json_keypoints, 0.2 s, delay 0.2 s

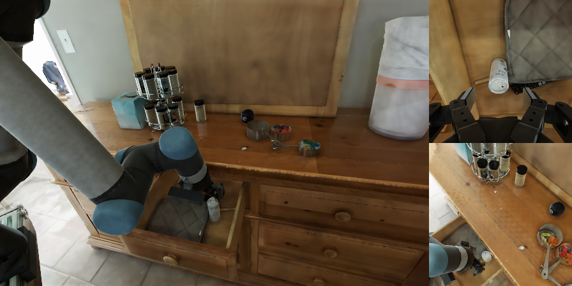R 527 -128 -100, 29 17 -94, -53 85 -1, 67. Camera 284 -554 405, 48 70 -53, 78 -61 -9
{"arm": {"points": [492.3, -148.5, 12.8, 549.8, -164.8, -100.0, 504.1, -90.7, -100.5]}}

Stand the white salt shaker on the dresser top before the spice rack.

{"arm": {"points": [495.4, -147.0, -3.9, 552.3, -163.5, -117.0, 508.6, -88.3, -116.5]}}
